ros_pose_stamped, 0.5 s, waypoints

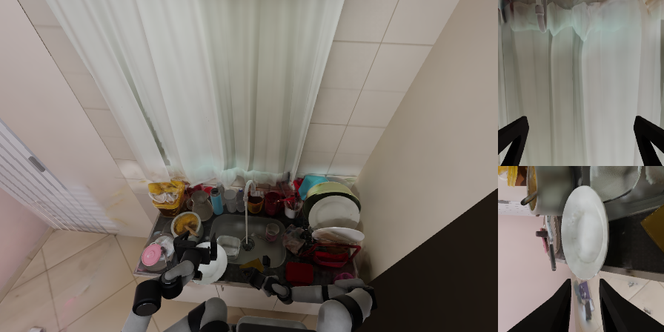R 297 106 148, 44 76 -47, -7 -50 -86, 24. L 274 250 555, 94 -2 -35, 1 100 -1, 89. Camera -64 71 1277, 68 4 -73, 8 -100 2
right_pose: {position: {x: 0.2965, y: 0.1058, z: 0.1476}, orientation: {x: -0.847, y: 0.143, z: -0.181, w: 0.479}}
right_gripper: {position: 0.0235}
left_pose: {position: {x: 0.2738, y: 0.2499, z: 0.5553}, orientation: {x: 0.002, y: 0.823, z: -0.009, w: 0.569}}
left_gripper: {position: 0.0894}

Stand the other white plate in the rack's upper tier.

right_pose: {position: {x: 0.2701, y: 0.1747, z: 0.1123}, orientation: {x: -0.803, y: 0.260, z: -0.165, w: 0.509}}
right_gripper: {position: 0.0236}
left_gripper: {position: 0.0895}
